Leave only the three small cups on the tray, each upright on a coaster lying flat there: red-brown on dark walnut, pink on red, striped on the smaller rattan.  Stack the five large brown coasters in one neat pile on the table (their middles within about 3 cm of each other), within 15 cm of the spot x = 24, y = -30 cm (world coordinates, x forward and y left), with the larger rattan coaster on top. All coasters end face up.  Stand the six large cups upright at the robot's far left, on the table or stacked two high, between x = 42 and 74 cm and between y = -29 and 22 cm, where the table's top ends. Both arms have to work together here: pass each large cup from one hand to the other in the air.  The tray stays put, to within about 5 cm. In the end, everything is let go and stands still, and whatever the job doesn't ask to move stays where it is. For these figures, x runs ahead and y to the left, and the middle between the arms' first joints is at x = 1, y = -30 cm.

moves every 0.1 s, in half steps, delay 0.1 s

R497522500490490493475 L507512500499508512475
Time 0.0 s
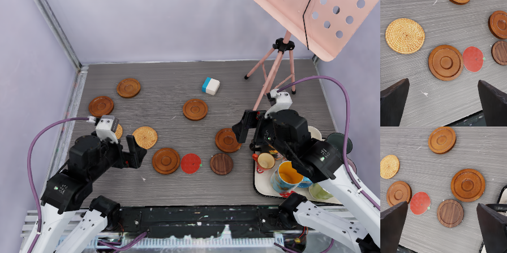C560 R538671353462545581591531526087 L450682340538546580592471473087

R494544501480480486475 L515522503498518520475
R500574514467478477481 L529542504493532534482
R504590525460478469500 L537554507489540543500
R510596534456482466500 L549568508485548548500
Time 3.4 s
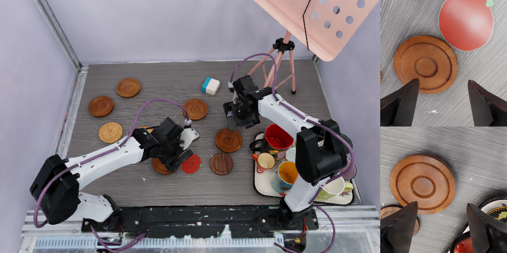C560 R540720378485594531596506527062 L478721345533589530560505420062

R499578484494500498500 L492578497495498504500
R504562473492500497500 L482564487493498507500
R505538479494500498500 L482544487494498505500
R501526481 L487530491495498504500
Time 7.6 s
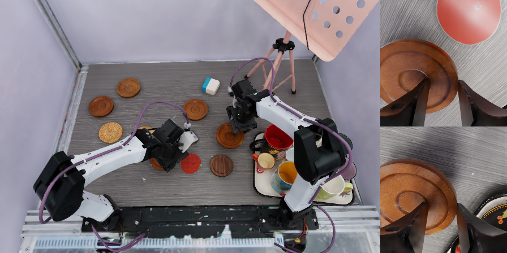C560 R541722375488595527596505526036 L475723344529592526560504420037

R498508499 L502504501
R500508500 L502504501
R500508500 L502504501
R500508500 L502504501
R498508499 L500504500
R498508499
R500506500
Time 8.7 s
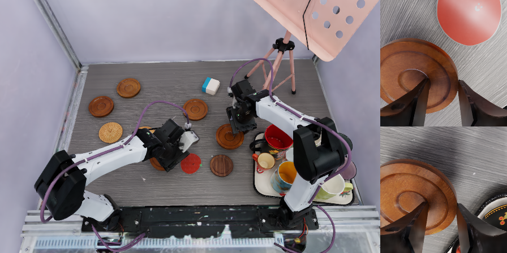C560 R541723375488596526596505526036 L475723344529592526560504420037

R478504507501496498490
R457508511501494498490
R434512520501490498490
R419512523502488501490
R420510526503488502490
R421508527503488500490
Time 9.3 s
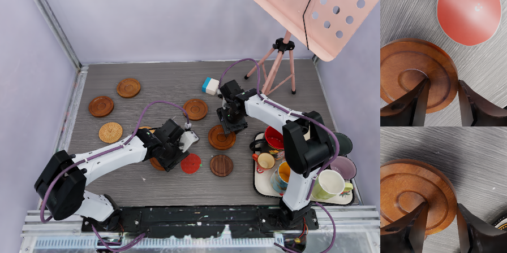C560 R532726377486596523594505534036 L475723344529592526560504420037

R423508526503488500490
R419508523503488500490
R423510521503490500490
R425510523503490500490
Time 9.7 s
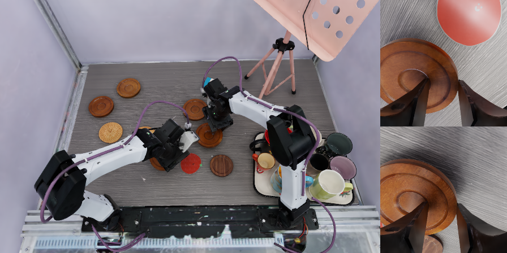C560 R519728381483596523591506542036 L475723344529592526560504420037

R441512524503494500490
R455514522504498501490
R481516509501500498490
R494518501
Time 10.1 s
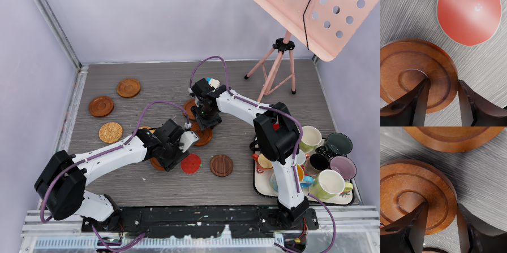C560 R510732384482596523588506546036 L475723344529592526560504420037

R496510502
R496504502
R497504500
R501504498
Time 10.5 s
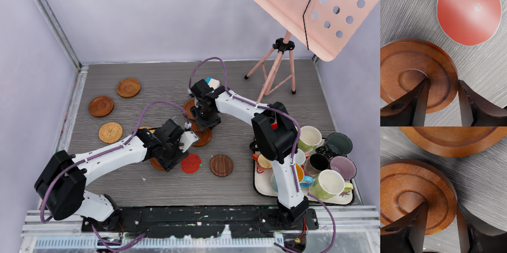C560 R509733385481596523588506546036 L475723344529592526560504420037

R500504497
R500504497
R502504497
R502504497
R504504498
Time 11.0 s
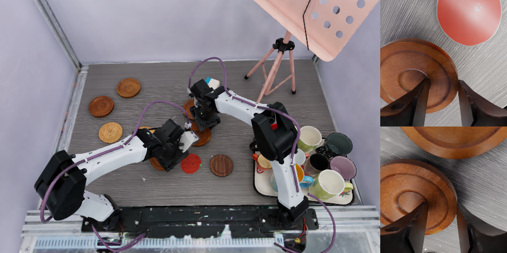C560 R508733385481595524588506546036 L475723344529592526560504420037

R504504498
R504502498
R504502498
R504502498
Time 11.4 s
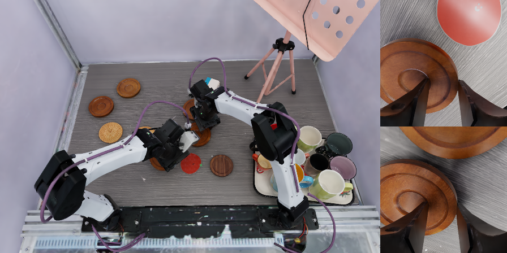C560 R509733385481595524589506545036 L475723344529592526560504420037

R504502498498500499530
R504502498500500497530
R504500498498500499526
hold
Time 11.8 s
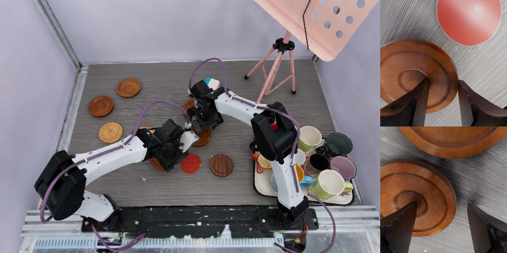C560 R509733385482595524589505545064 L475723344529592526560504420037

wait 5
R498494503
R494486505
R493470510
R488454516
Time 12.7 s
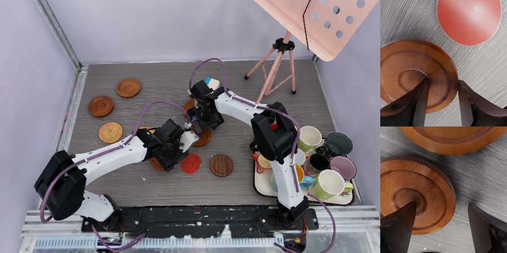C560 R510733384483596523589505545065 L475723344529592526560504420037

R505424513508504503500
R527404504512508504500
R565400488517514504500
R593390480525520506500
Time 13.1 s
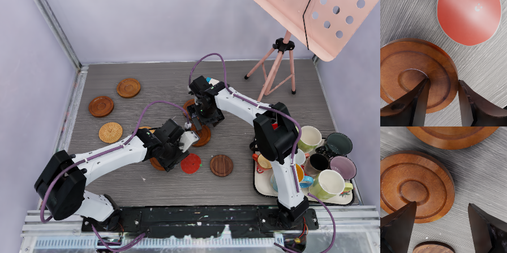C560 R510727384484596523589504545065 L475723344529592526560504420037

R626400465525524503500 L502500501
R636416462523526502500 L503500502
R637430456520524500500 L518502516501502498490
R636436450517522497500 L533502529
